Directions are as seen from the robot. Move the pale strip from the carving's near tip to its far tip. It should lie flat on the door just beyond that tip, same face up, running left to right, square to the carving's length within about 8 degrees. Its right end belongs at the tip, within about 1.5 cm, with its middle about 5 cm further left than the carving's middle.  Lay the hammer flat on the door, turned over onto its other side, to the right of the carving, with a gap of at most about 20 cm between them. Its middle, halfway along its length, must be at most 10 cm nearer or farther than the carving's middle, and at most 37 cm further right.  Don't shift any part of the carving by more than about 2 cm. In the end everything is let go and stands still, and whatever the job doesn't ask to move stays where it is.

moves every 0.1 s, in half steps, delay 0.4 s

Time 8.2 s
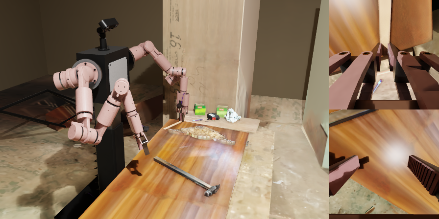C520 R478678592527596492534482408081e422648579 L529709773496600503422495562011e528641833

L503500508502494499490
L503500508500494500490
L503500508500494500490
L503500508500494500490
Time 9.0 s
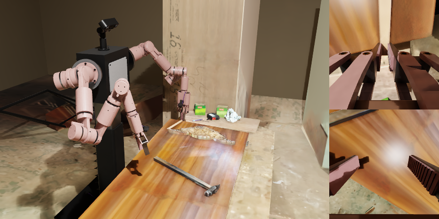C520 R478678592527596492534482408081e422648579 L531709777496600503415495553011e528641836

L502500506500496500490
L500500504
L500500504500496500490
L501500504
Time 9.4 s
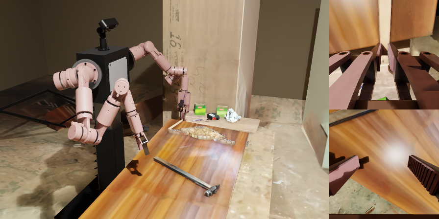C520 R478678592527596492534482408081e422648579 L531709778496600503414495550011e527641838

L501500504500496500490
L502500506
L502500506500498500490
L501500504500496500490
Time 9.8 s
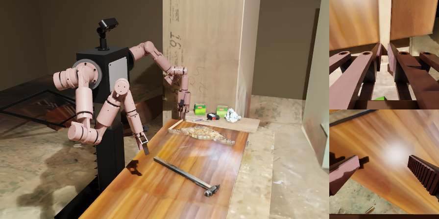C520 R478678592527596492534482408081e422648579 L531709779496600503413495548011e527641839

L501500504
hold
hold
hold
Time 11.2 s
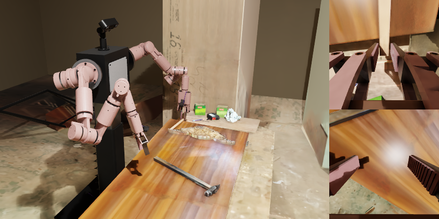C520 R478678592527596492534482408081e422648579 L532709780496600503411495545022e527641840

hold
hold
hold
L500502500500500500477
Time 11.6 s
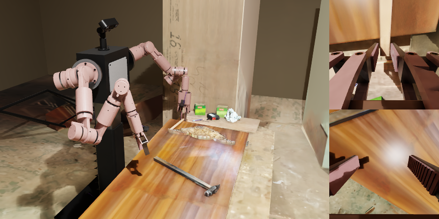C520 R478678592527596492534482408081e422648579 L532710780496600503411495544022e526642840

L500502500500500500477
L500500500500500500484
L500500500500500500484
L500500500500500500484
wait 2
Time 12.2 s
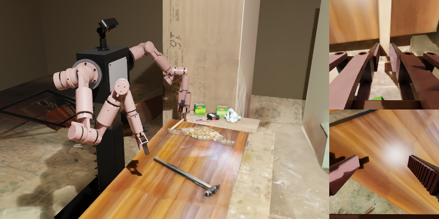C520 R478678592527596492534482408081e422648579 L532710780496600503411495544017e527641840

L500488500
L500476500
L500472500
L502472499
L502472499
L501472497
L502474499
L502488499
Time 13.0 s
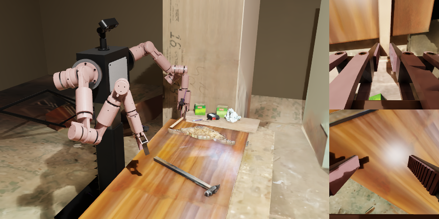C520 R478678592527596492534482408081e422648579 L531706780495600503411494545017e528640839

hold
hold
hold
L504500494e500500496
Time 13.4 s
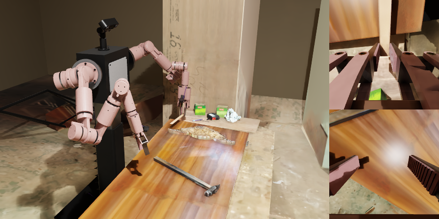C520 R478678592527596492534482408081e422648579 L532701780495600503411495545017e529638839

L521500482497496497490e501500491
L546500462491490493490e501502487
L567500445488488490490e501502478
L587498436484484487490e502502471
L606494429482482481490e501504468
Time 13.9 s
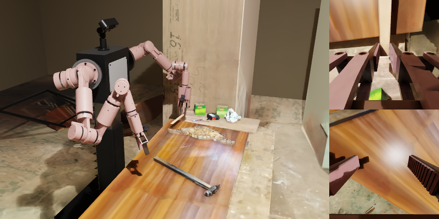C520 R478678592527596492534482408081e422648579 L533701779496600502410496543017e529638837

L621490428482480479490e502502459
L634486429482480479490e502500454
L646482438485480476490e500498449
L646482451487480475490e499498445
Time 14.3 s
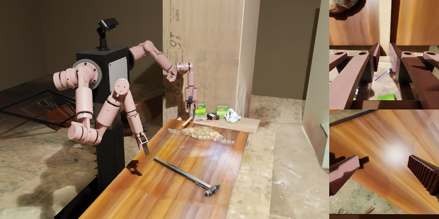C520 R478678592527596492534482408081e422648579 L553701766508599491406510532017e530638832

L643482460488482474490e496496444
L635482472493484475490e496492442
L627486479497488475490e494490438
L609492483502492476490e494488438
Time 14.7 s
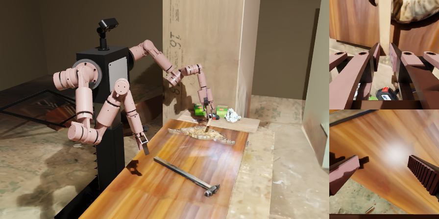C520 R478678592527596492534482408081e422648579 L584697752528594481406531515017e530638821

L590500490507496478490e491486441
L572506493510500481490e491484441
L554510484512504485490e487482443
L539518484513508489490e488480445
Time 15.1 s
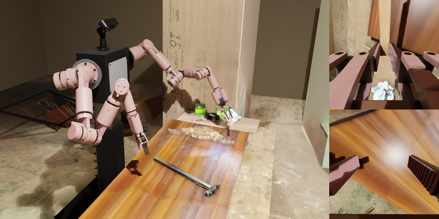C520 R478678592527596492534482408081e422648579 L612695747548586483413549506017e529637809

L523518477513512489490e486482452
L510520475514514491490e487484458
L500522472512514493490e487484460
L494518472511514496490e489482466
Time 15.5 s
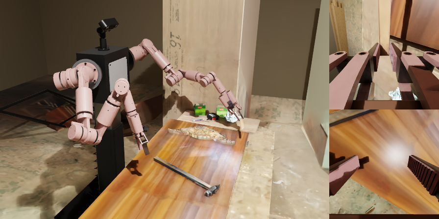C520 R478678592527596492534482408081e422648579 L627697744559580489421560515017e526633796

L492518477510512498490e492484473
L493514481506508498490e495488481
L495506487504506499490e495496491
L496504495e499498496
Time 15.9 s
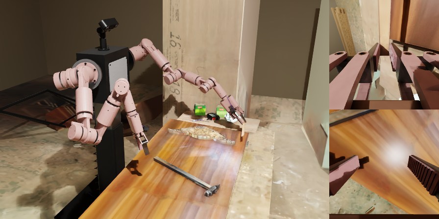C520 R478678592527596492534482408081e422648579 L627701740561578490426561527017e524630789

hold
hold
hold
hold
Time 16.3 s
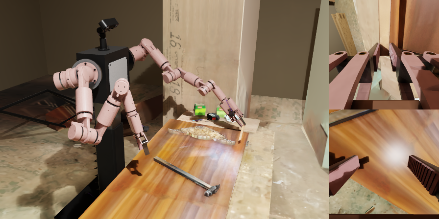C520 R478678592527596492534482408081e422648579 L626703737561579490427561532017e523629786

L498504501
L498510501
L497512503
L497510503
L497510503
L497510503
L499510503
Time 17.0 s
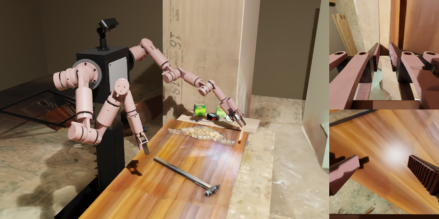C520 R478678592527596492534482408081e422648579 L626704737561578489428561532017e523629786

L498506501
L496504501
L496504501
L496506501
